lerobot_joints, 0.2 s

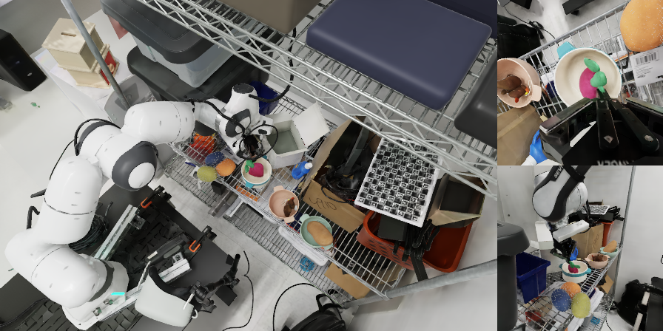R joints 10 50 -14 -83 -3 126 19, 688 -55 99, -12 -23 -97, 28 93 -25, 2. Camera 238 -465 1251, 32 31 -89, 67 -74 -2
{"j1.pos": 10.1, "j2.pos": 50.4, "j3.pos": -13.9, "j4.pos": -83.2, "j5.pos": -3.4, "j6.pos": 125.9, "j7.pos": 19.0, "grip.pos": 2}

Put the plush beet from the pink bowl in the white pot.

{"j1.pos": 10.4, "j2.pos": 51.8, "j3.pos": -14.3, "j4.pos": -81.7, "j5.pos": -4.6, "j6.pos": 125.7, "j7.pos": 20.0, "grip.pos": 0}
